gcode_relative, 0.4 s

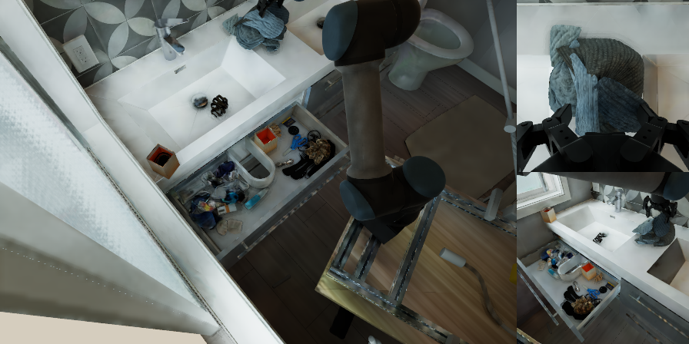R 823 -198 129, 26 0 -97, 0 -100 0, 85. Camera 4 596 983, 33 -31 -89, -65 -76 2

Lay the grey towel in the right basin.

G91 G1 X-0.6 Y-0.2 Z-11.1 A0.0 B0.0 C0.0 S81.0
